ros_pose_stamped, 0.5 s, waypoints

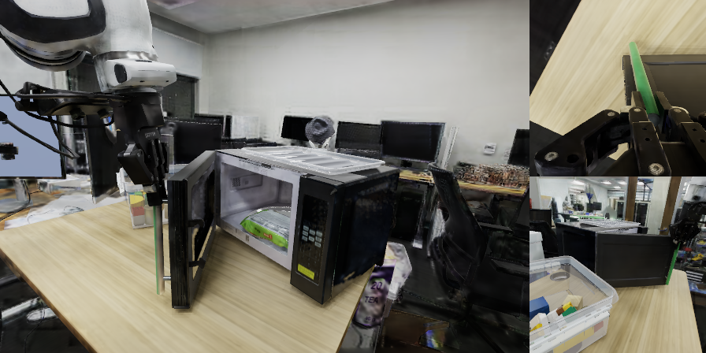R 372 -189 219, 10 -13 -99, 80 60 0, 16. Camera 141 -573 363, 79 56 -23, 59 -81 6
pose: {position: {x: 0.3717, y: -0.1892, z: 0.2187}, orientation: {x: 0.447, y: 0.891, z: -0.036, w: 0.074}}
gripper: {position: 0.0158}

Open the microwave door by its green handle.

pose: {position: {x: 0.3345, y: -0.1099, z: 0.2207}, orientation: {x: 0.552, y: 0.831, z: -0.038, w: 0.056}}
gripper: {position: 0.0001}
